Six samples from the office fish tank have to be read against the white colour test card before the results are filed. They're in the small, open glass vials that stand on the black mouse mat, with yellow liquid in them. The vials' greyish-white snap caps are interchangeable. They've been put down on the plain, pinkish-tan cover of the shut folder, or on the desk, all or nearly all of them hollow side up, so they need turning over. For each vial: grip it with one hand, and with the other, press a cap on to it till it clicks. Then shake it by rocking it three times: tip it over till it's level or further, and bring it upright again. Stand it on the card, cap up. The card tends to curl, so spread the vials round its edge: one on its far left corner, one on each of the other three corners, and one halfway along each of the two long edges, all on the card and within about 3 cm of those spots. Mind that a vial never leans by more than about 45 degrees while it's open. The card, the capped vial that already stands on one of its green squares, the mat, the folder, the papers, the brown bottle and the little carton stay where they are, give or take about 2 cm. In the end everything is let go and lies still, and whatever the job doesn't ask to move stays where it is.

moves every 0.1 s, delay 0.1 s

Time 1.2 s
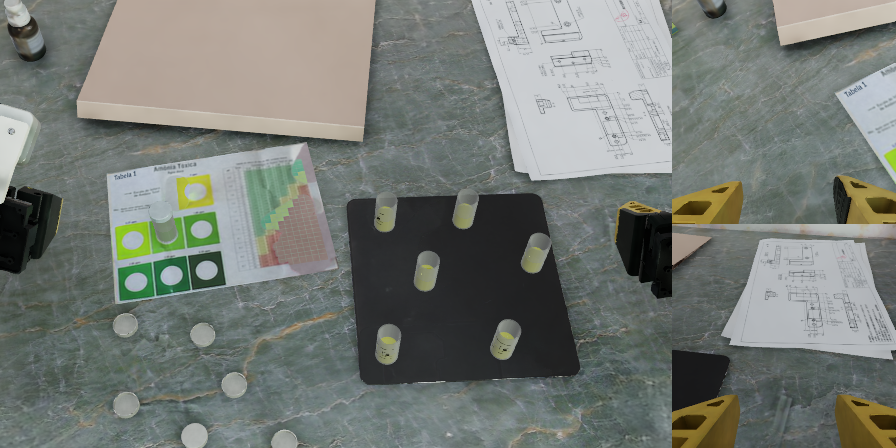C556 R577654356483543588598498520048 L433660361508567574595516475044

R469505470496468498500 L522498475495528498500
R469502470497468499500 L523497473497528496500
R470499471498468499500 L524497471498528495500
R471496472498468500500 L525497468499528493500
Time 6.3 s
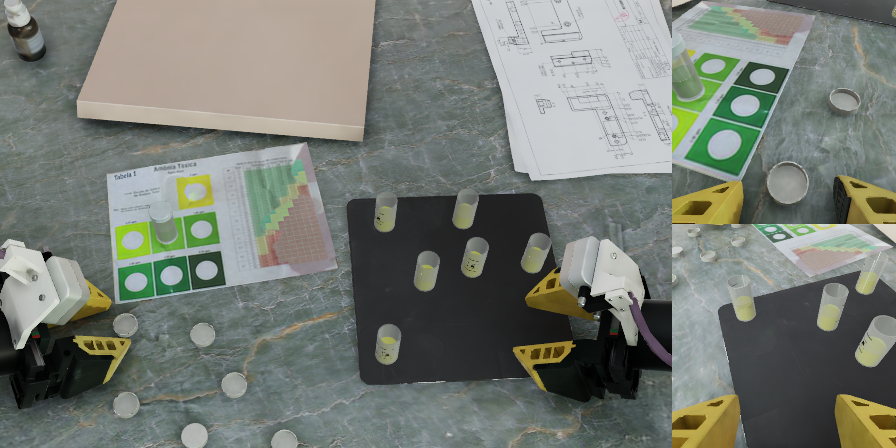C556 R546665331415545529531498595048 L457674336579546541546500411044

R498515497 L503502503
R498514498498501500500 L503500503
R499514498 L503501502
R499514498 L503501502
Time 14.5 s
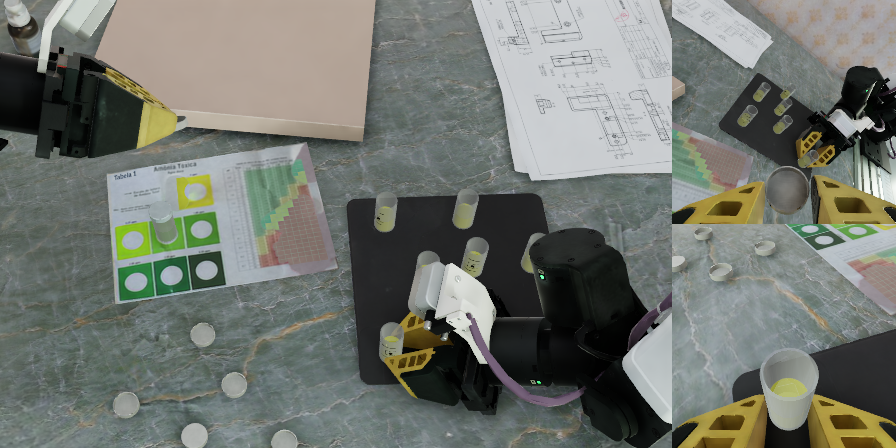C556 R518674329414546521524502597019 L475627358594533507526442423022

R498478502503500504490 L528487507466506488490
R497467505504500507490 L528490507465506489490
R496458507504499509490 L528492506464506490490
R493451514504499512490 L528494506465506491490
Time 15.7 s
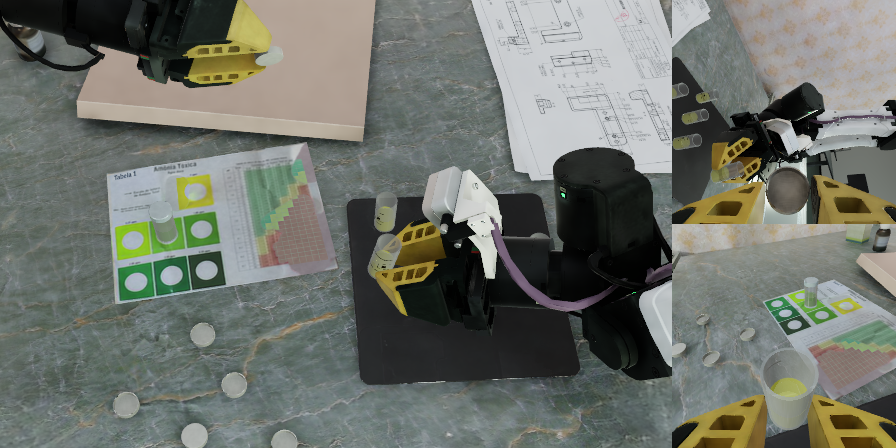C556 R515654342407529521524506597019 L493618367597516481510405472022

R485458539510499517490 L504507498451496505490
R483456540511499518490 L504508498441495507490
R484458536511499517490 L504508498444495506490
R481457533511499517490 L504508499439495507490
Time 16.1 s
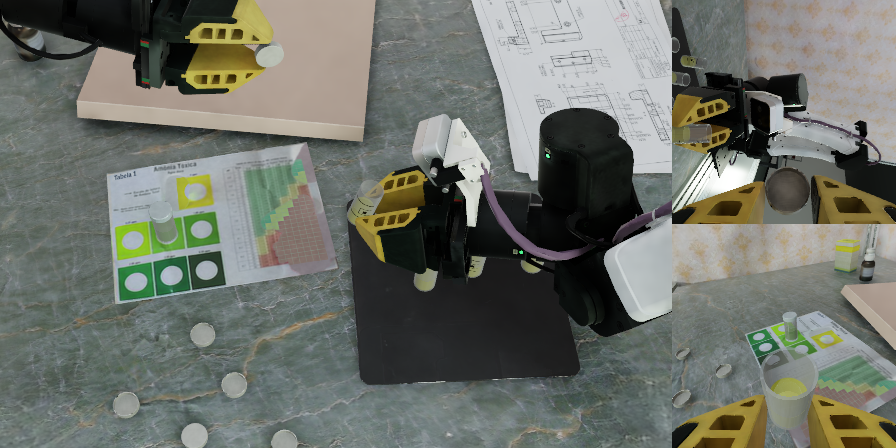C556 R510650353404518521523508597019 L493618367597515481518402513022

R479457528511499517490 L504508499439494507490
R477458526511499516490 L504508499441495507490
R484465517510499513490 L504508499456497504490
R484467511509499512490 L504508499458497504490
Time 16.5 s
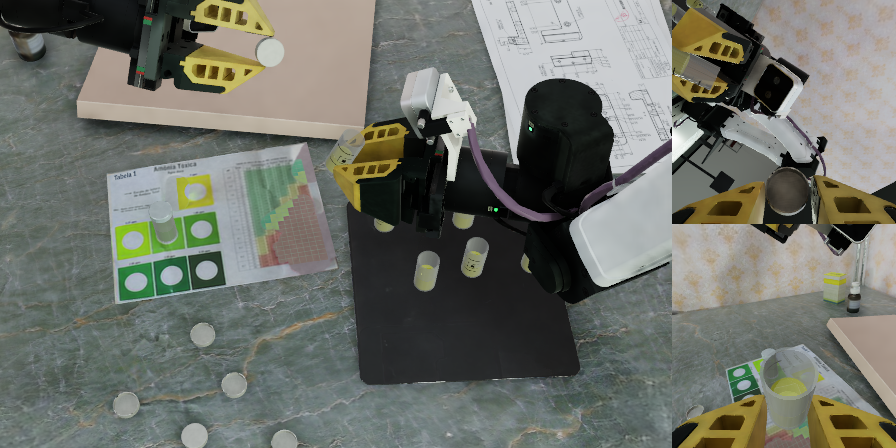C556 R506645361403507522523507597019 L493618366597515481523423559022

R484469509509500511490 L504508499457497504490
R482470510509500511490 L504508500456496504490
R484472509509501510490 L504508500459497503490
R487473510508502510490 L504509499464498502490
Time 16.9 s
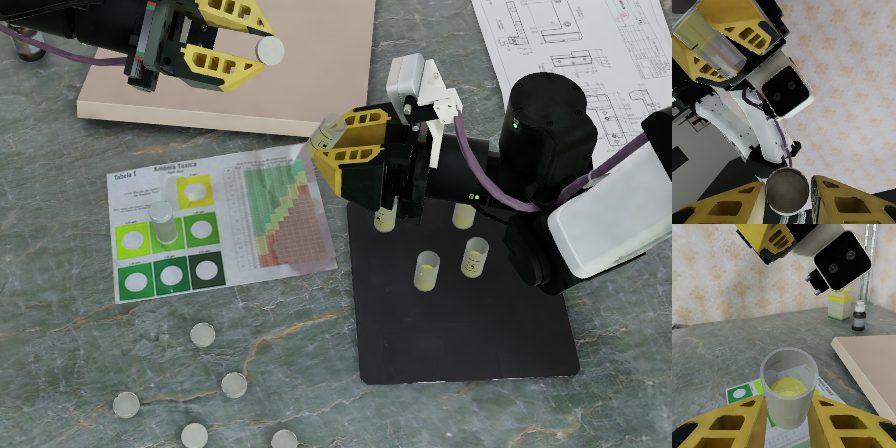C556 R501642363402501520520507598019 L493618366597515481524448582022

R491475509508502509490 L504509499474499501490
R491476509508502508490 L504509499472499501490
R490476508508502508490 L504509499468498502490
R488476508507502508490 L504509499463497503490
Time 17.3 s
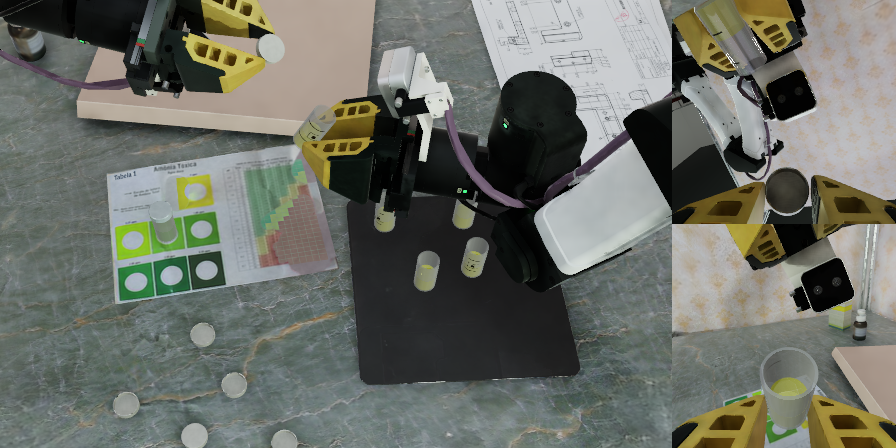C556 R499640364402498519519506598019 L493618366597514481522467592022

R489477508507502508490 L504509499464498503490
R492478507507503507490 L503509499473499501490
R495479507507503507490 L503509498481500499490
R496480506507503506490 L504509499486500498490
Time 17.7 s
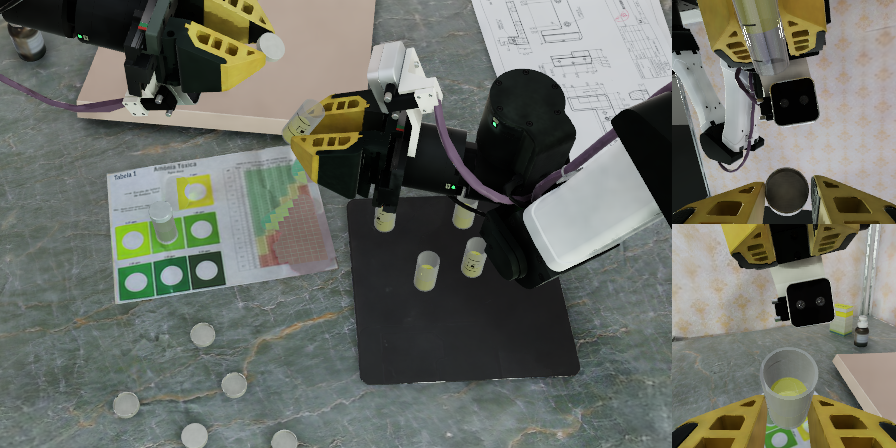C556 R497639364402496519519506598019 L493618366597514482520490597022

R496480506507502506490 L504509499488500498490
R496481505507502506490 L504509499490501497490
R496481505507502506490 L503509497492501497490
R497483504506502505490 L503508498493501497490
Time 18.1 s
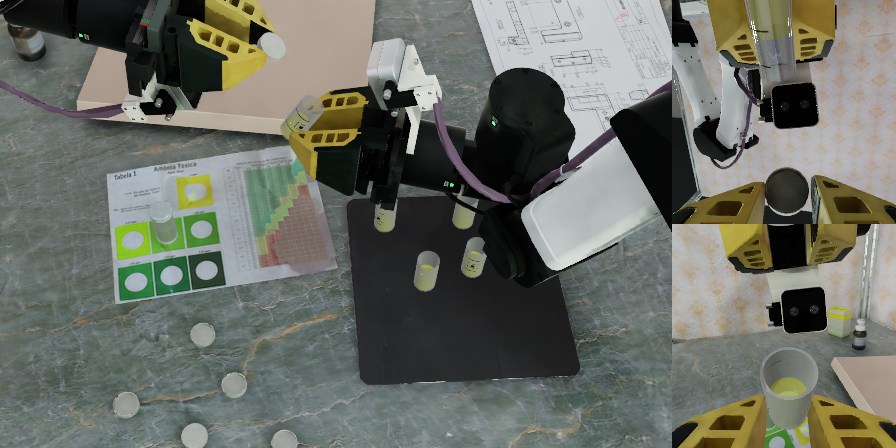C556 R497638365402494520520505598019 L494618366597513481519496598022

R499487503505501504490 L502509498494501499490
R500492501503501503490 L501507500496501499490
R500496501 L500504500
hold
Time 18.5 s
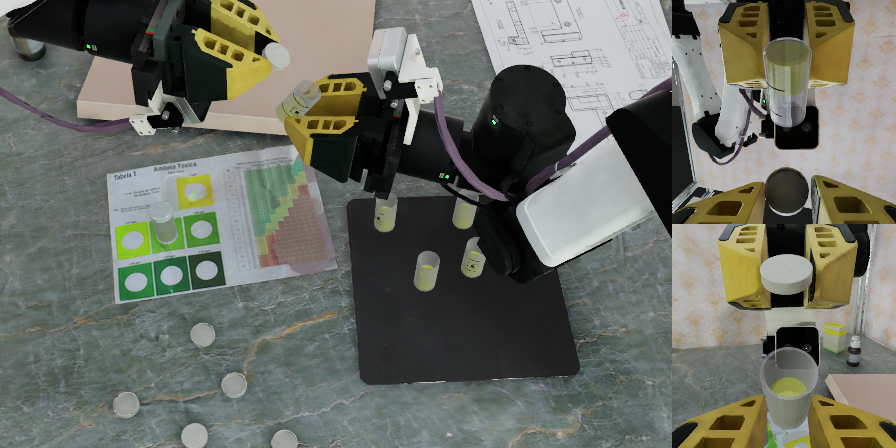C556 R496634366403489521521502598019 L494621366597510480520502598022

L500495499
L500494500
L500494500
L500495500
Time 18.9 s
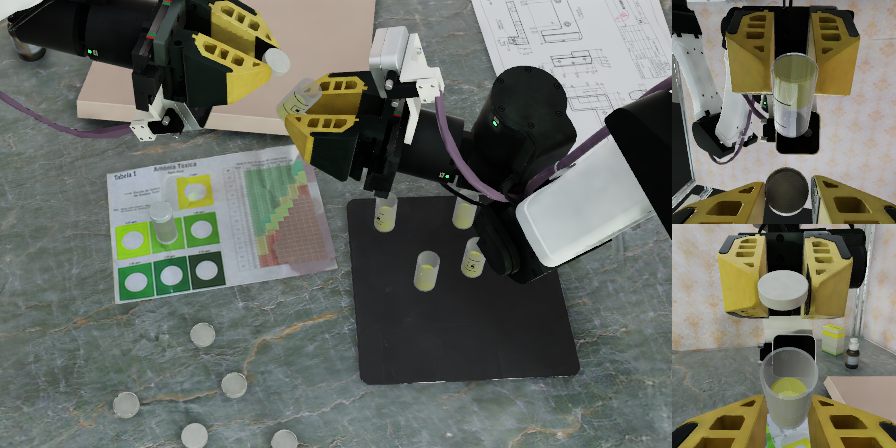C556 R496634366403489521521501598019 L494621366597510479520503598022

L500496500
L500498500
hold
hold
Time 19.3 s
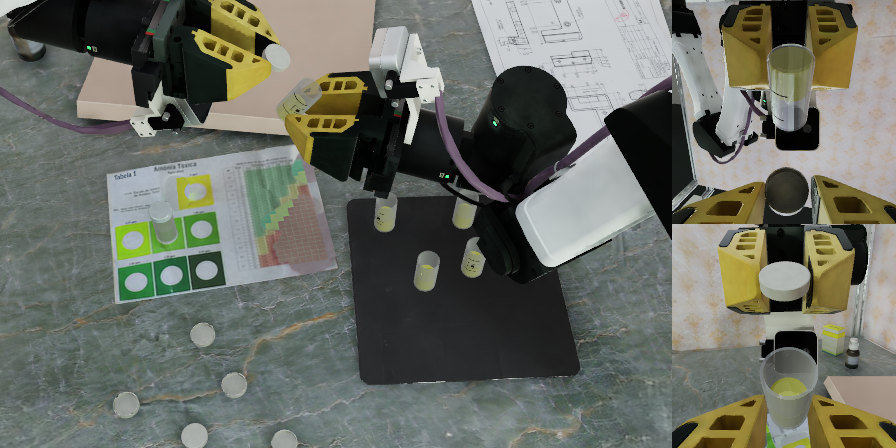C556 R496634366403489521521501598019 L494621366597510479520502598022

hold
R498499500 L500499499501500501506
R495497501501500499490
R493495502
R492494503501502499490
R493495503
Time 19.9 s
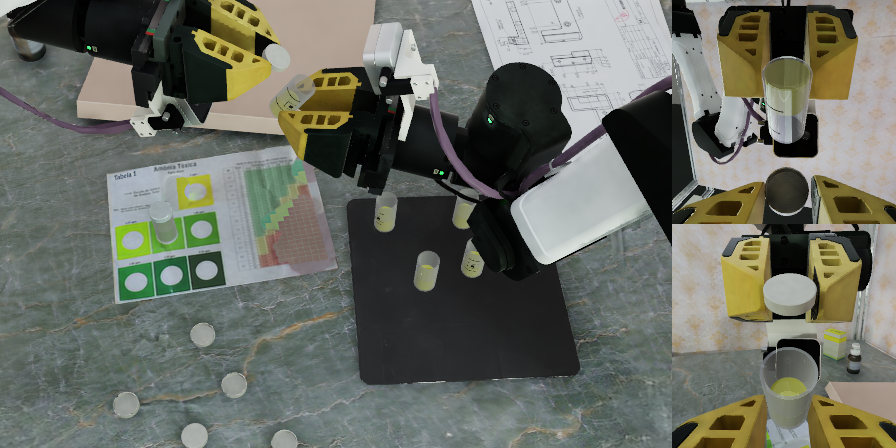C556 R494632366403488520521500598019 L494621366597510479520502598022

R493494503
R494491504
R494488504
R494487503
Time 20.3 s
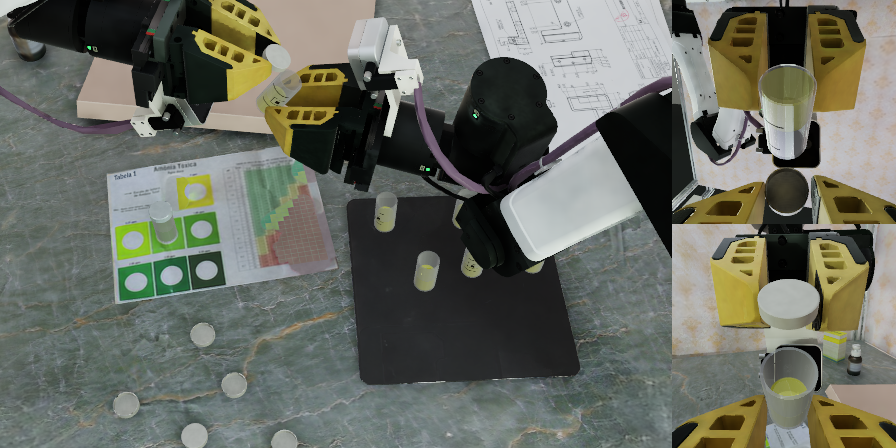C556 R492632367403488521521501598019 L494621366597510479521502598022

R493486502
R494485501
R495484501
R498484501
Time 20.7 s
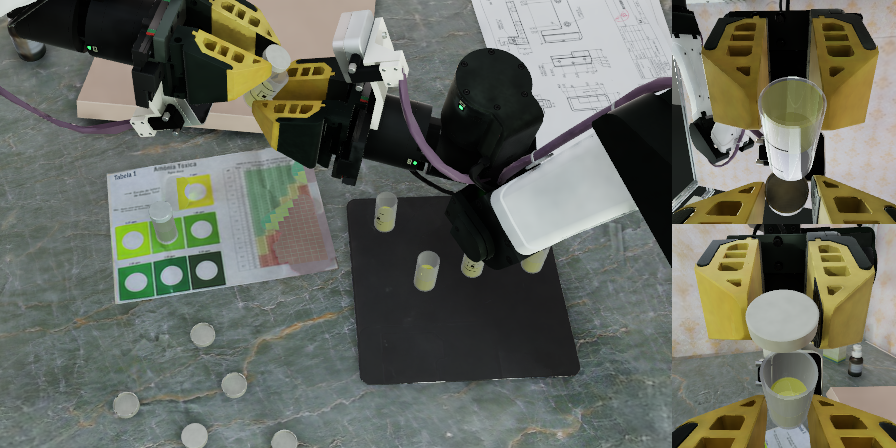C556 R489631367403489522522502598019 L494621366597510479521501598022

R501483500
R504482499
R505481498503500500490
R505479498504500501490 L500502501
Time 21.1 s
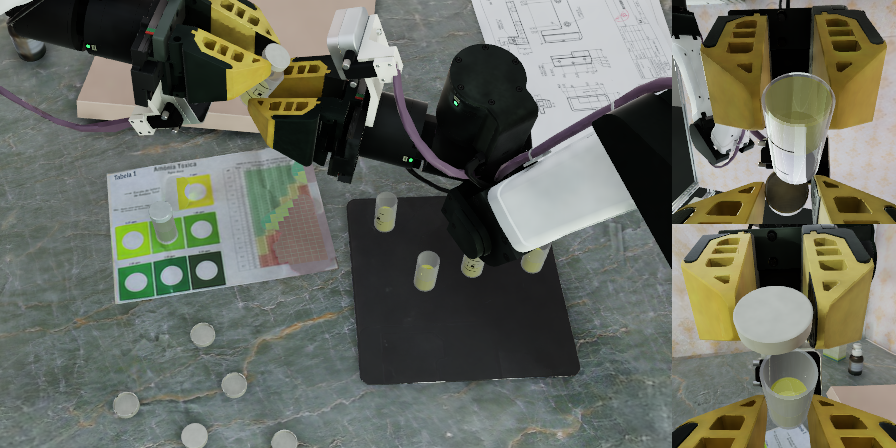C556 R488631368403490522522503598019 L494620366597511479521501598022

R505480498504500501490 L499503501
R505481499505501501490 L499504501499499501500
R505479499505501501490 L499504501
R506479499505501501490 L499504501
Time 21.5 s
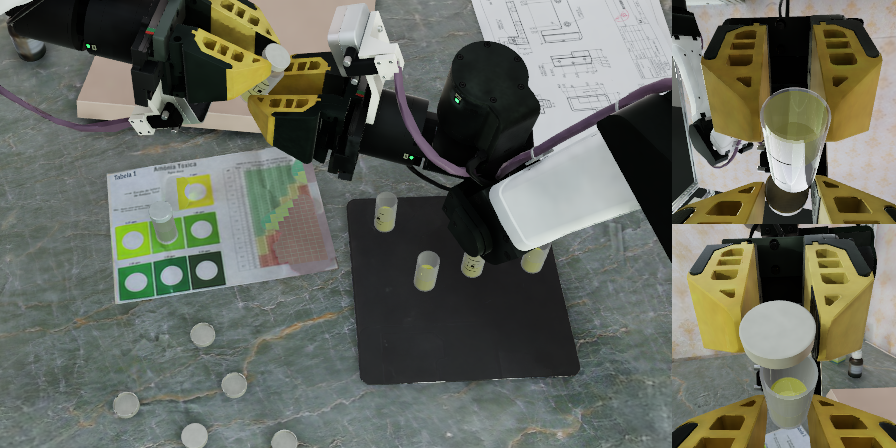C556 R488630368403490522522503598019 L494620366597511480521501598022

R505480499505501501490 L499504501
R505482499505501501490 L499505501
R505484499504501501490 L499505501
R505483499504501501490 L499504500
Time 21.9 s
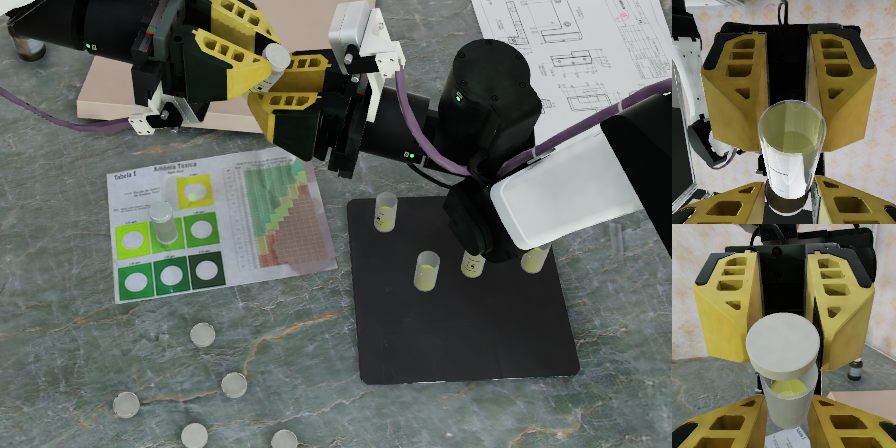C556 R489629368403489522522502598019 L494621366597512480520501598022

R505483499504501501490 L499503500
R505484499504501501490 L499502500
R504485498504500501490 L499503500
R503492499 L499503501
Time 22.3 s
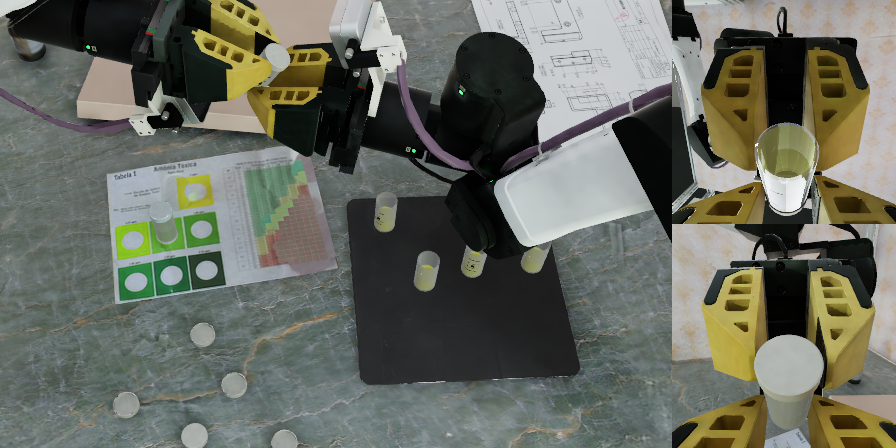C556 R489627367403489522522501598019 L494620366597511480520500598022

R502495499 L499505501
R501497499 L500505500
R501497499 L500505500
R501497499 L500505501
R501497499 L500505500
R501497499 L500505500
R501497499 L500505501
R501498499 L500505501
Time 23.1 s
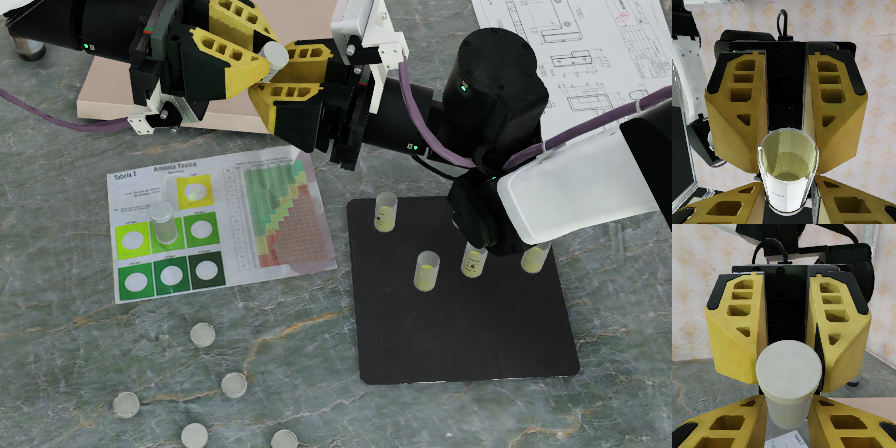C556 R489626367403489522522500598019 L494620366597511480520500598022

R501498499 L500505501
R501498500 L500504501
R501498500 L500504501
R501497500501500502490 L500505502
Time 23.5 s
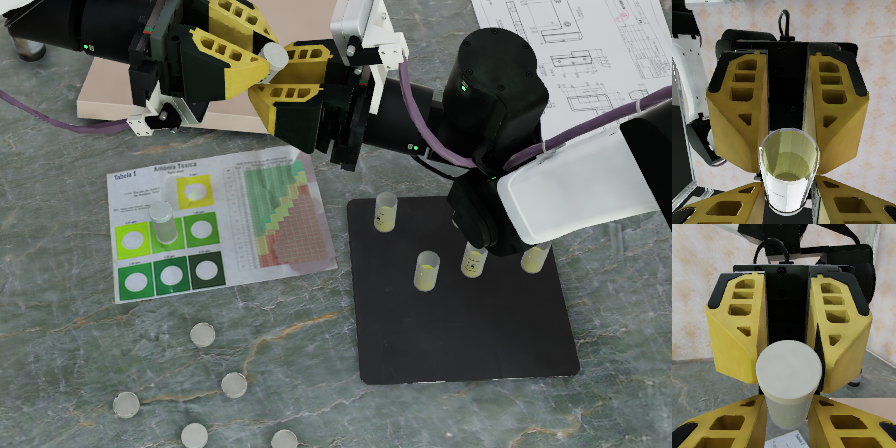C556 R489626367403489521521500598019 L494620366597511480520501598022

R501496500 L500505502
R502495500 L500506502
R502493500 L500506502500500502500
R502492500502500501490 L499506502
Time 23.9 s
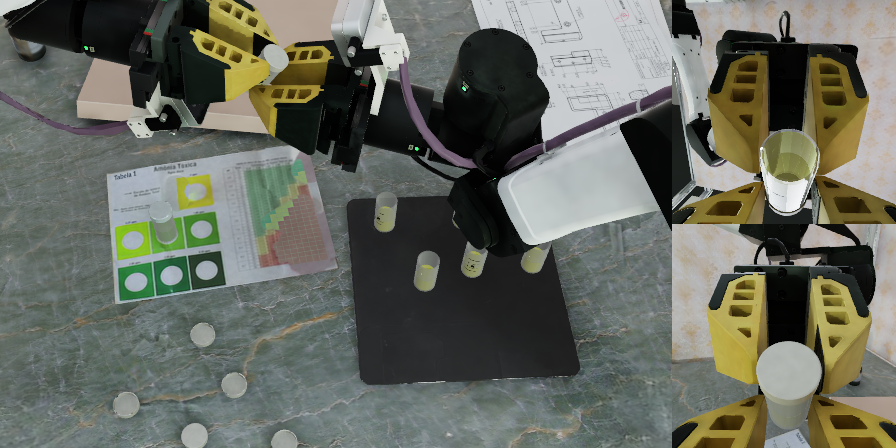C556 R489626367403489521521500598019 L494620366597511480520502598022

R501491500502500500490 L499504502
R501492500500499500490 L499504502
R501492499499498501490 L499504502
R500493499500499503490 L500505502
